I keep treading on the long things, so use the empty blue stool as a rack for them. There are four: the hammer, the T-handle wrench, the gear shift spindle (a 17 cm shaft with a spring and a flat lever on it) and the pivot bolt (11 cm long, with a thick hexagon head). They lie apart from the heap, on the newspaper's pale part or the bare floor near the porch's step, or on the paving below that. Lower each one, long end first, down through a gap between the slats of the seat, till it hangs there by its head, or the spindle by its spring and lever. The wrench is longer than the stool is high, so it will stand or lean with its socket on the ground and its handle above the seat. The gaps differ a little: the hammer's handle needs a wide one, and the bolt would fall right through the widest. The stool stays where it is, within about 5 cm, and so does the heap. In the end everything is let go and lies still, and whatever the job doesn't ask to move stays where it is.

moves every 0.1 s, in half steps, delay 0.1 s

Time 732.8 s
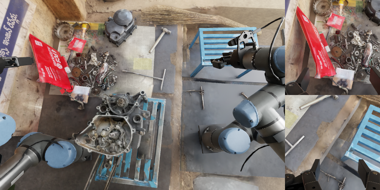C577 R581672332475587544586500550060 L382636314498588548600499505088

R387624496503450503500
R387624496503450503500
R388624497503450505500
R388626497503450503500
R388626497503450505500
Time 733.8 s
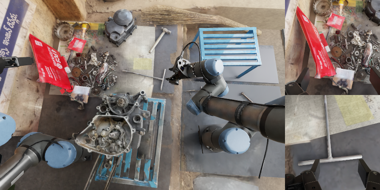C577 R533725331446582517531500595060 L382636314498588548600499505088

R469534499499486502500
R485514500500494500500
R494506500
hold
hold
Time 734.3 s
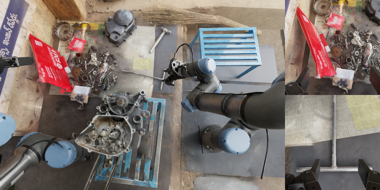C577 R528731330445582513523500597060 L382636314498588548600499505088

hold
R496504499
R493508496
R485522494
R483532493500502500500
R483538495
R484538497
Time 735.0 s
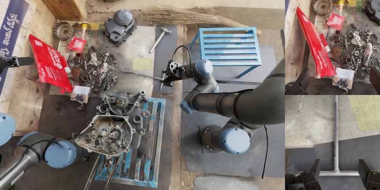C577 R525734330444582513523500597060 L382636314498588548600499505088

R487532501
R491524502
R496512501
R498508501
R498504501
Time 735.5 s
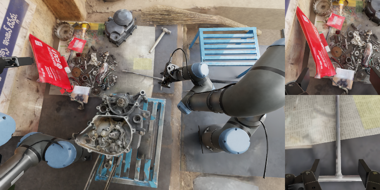C577 R523740329445582513523500597060 L382636314498588548600499505088

hold
hold
hold
R501502498500502500460
R501502498500502500460
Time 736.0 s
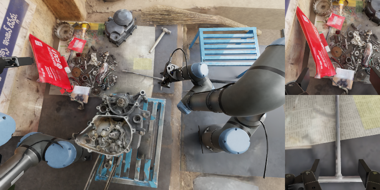C577 R523740330444582513523500597060 L382636314498588548600499505088

R501502498500500500460
R500500500500500500460
R500500500500500500470
R500500500500500500481
R501500498500500500492
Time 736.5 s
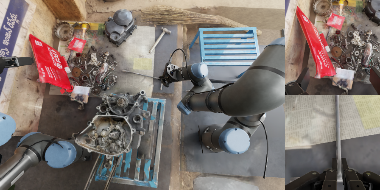C577 R523741330445582514524500597008 L382636314498588548600499505088

R501500498500500500492
R500500500500500500492
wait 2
R500494500
R500488500
R504472501
R506460502
R522436504500498494492
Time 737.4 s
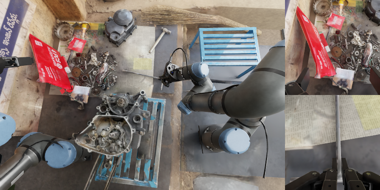C577 R523738329445582513524500597008 L382636314498588548600499505088

R534424504497496489492
R554398509497496482492
R564390510495496480492
R583376514497494474492
R596374513496494470492
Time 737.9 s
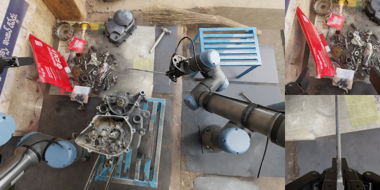C577 R534718330455589509521501598008 L382636314498588548600499505088

R604370513495492467492
R604370513495492467492
R604370515495492467492
R604370513495494465492
R604370513495494465492
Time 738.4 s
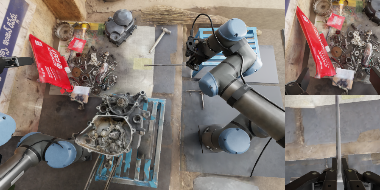C577 R558689333480598503516500599008 L382636314498588548600499505088

R604370513495492465492
R606372516497492466492
R608374517497492466492
R612394522497492462492
R616408529496492457492
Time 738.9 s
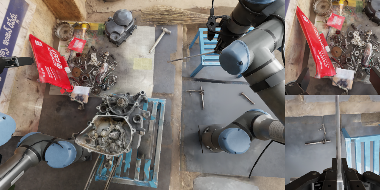C577 R582659336508600499510500599008 L382636314498588548600499505088

R621438543496492449492
R625454551497492445492
R617488555498494443492
R607506554497494447492
R585522545498496456492
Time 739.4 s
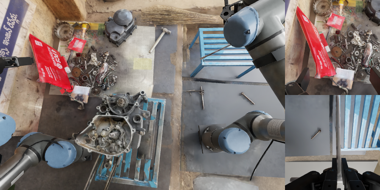C577 R610648347548588498504500600008 L382636314498588548600499505088

R570524537498496464492
R541524522500498479492
R525522514499498487492
R508512507
R505504504
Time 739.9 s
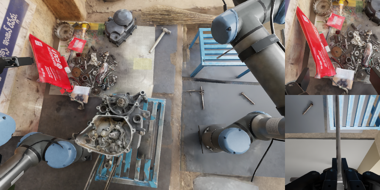C577 R622653353565576499502500600008 L382636314498588548600499505088

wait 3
R500504500
R498506499
R498516499
R496522499
R497534497
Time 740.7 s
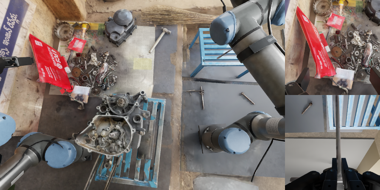C577 R622655353566575499502500600008 L382636314498588548600499505088

R495538496
R496554499
R496564499
R498588499
R498600499
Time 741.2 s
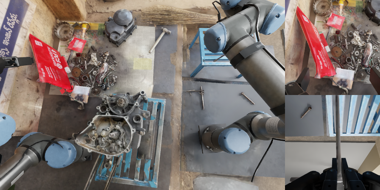C577 R621666353566575499502500600008 L382636314498588548600499505088

R498616499
R498620499
R498624499
R498622499
R498618499
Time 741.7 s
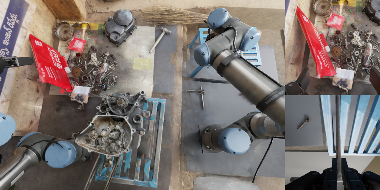C577 R621693353566575499502500600008 L382636314498588548600499505088

R498614499
R498596499
R499578498
R499552498
R499536498
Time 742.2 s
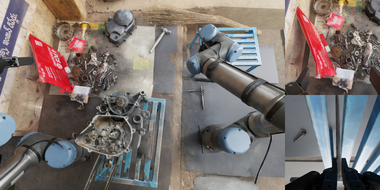C577 R621715353566575499502500600008 L382636314498588548600499505088

R498520499
R498512499
R498506499
R499504498
hold
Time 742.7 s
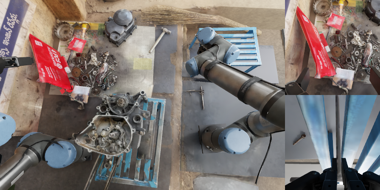C577 R621718353566575499502500600008 L382636314498588548600499505088

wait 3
R498500499500500500540
R500500500500500500540
R500500500500500500540
R501500498500500500540
R501500498500500500530
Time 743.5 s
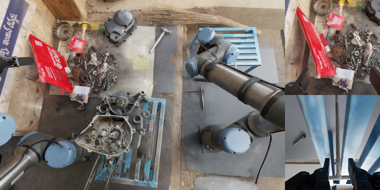C577 R621718353566575499502500600036 L382636314498588548600499505088

R500500500500500500518
R499500502500500500506
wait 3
R498494499
R494486500
R485472500
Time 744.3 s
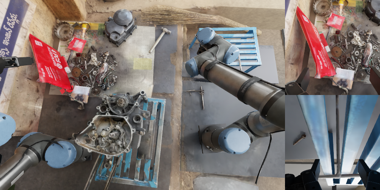C577 R621718353566575499502500600060 L382636314498588548600499505088

R479462502
R459458511500494506500
R444458519502490509500
R421466535500482515500
R408472544499478518500
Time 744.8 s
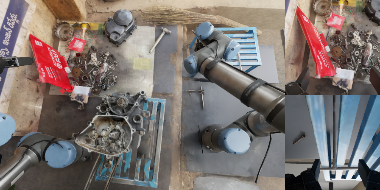C577 R612710356563578502497500600060 L382636314498588548600499505088

R387492559497468524500
R377506564494464527500
R371520573492460529500
R370524577492460529500
R369534579490458528500
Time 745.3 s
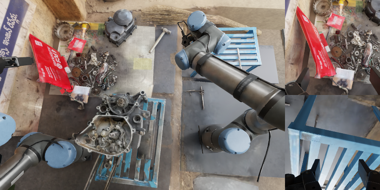C577 R586710370544589513472500596060 L382636314498588548600499505088

R369538579488458526500
R373544580486458525500
R377546579487458523500
R379552580486458521500
R381554580484458518500
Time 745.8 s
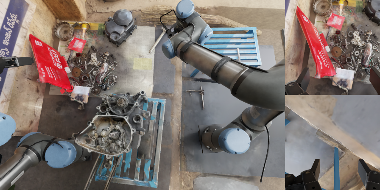C577 R556719388520597515442500581060 L382636314498588548600499505088

R389552576483462516500
R397548570483464516500
R417540555486472513500
R433534545489476509500
R456522529493484504500
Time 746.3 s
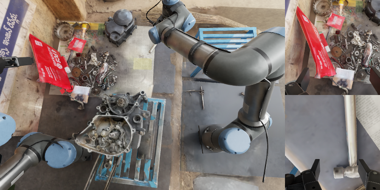C577 R532729404504600506422500562060 L382636314498588548600499505088

R469516520493488502500
R486508506496494501500
R493504502
hold
hold
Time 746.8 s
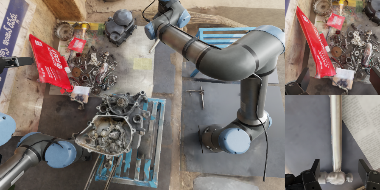C577 R527732408502600503418500557060 L382636314498588548600499505088

R501506498
R501512496
R501526496500498500500
R499534496
R499538496
R499536496500498500500
R501530498
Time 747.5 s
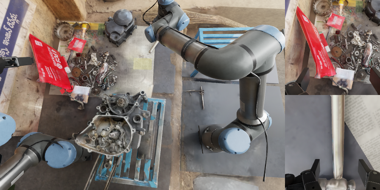C577 R527737407502600503417500556060 L382636314498588548600499505088

R500524500
R500514500
R501510498
R501506498
R501504498
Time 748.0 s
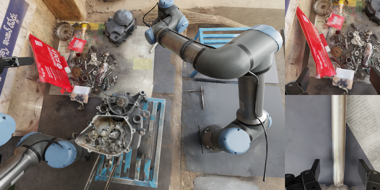C577 R527741407502600503417500555060 L382636314498588548600499505088

hold
hold
hold
R498502499500500500460
R499502498500500500460
R499502498500500500460
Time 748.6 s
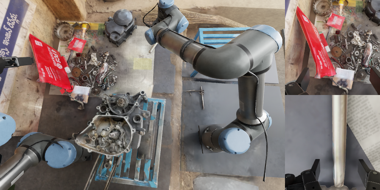C577 R527741407502600503417500555052 L382636314498588548600499505088

R500500500500500500460
R499498502500500500470
R499498502500500500481
R500500500500500500483
R500500500500500500483
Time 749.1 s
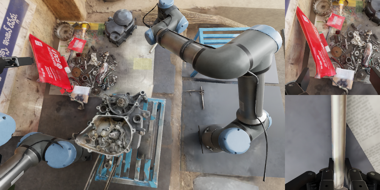C577 R527741407502600503417500555017 L382636314498588548600499505088

R501492498500500500483
R499484496
R496472476500510500490
R494464457500516500490
R492472427500528500490
R490482412502532501490
R491502416502532501490
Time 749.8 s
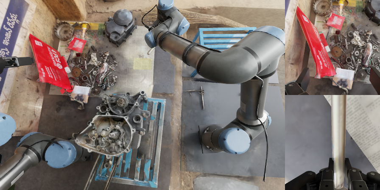C577 R526737398503600502424501565017 L382636314498588548600499505088

R492514435502524501490
R497522466500514500490
R498518485500506500490
R501510498
R501510498
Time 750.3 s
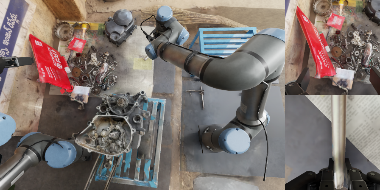C577 R525740387503600502433500575017 L382636314498588548600499505088

R501506498
hold
hold
hold
hold
R500500500500500500540
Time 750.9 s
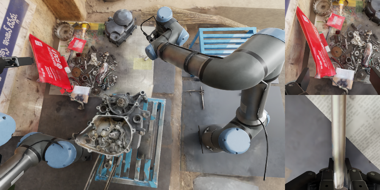C577 R525741387503600502434500575017 L382636314498588548600499505088

R500500500500500500540
R500498500500500500540
R500498500500500500540
R502498501496500507540
R506496502490500512539
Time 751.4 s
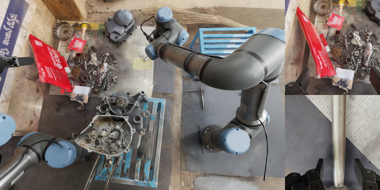C577 R525741387503600502434500575055 L382636314498588548600499505088

R513494506478500527527
R518492509467500536515
R525494514456500550500
R527496514451498555500
R527500516451498555500
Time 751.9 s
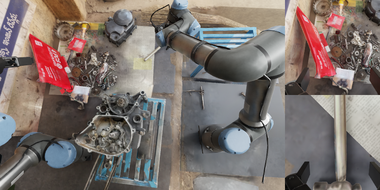C577 R528739388476595479434500575087 L382636314498588548600499505088

R524504517453498553500
R518506516466500540500
R515508513472500532500
R507506506485500515500
R505506504493500508500
